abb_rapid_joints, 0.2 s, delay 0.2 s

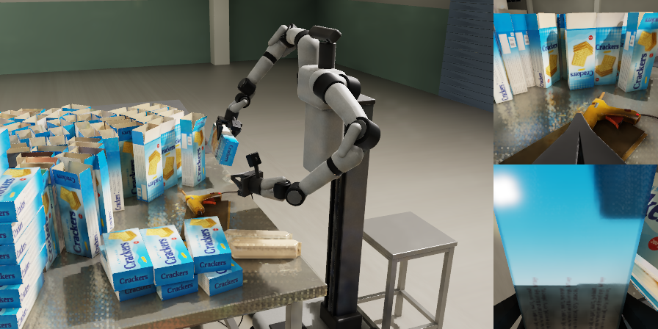R joints -85 96 -115 -108 -4 6 -26, 242 -425 178, 29 -5 -96, 96 -6 29, 56. L joints -17 70 -60 -107 42 -43 -22, 381 104 208, 48 -88 0, -88 -48 -1, 0. Camera 919 1697 871, -32 -88 -34, -94 35 0
T_ROB_R: MoveAbsJ [-84.5,95.6,-114.6,-107.7,-3.8,6.1,-25.6], vmax, fine, tool0;
T_ROB_R: g_MoveTo 56.1;
T_ROB_L: MoveAbsJ [-17.4,70.4,-59.6,-107.3,42.1,-42.8,-22.2], vmax, fine, tool0;
T_ROB_L: g_MoveTo 0.0;

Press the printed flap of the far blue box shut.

T_ROB_R: MoveAbsJ [-79.9,94.2,-112.1,-95.9,-3.6,-4.3,-20.5], vmax, fine, tool0;
T_ROB_R: g_MoveTo 50.1;
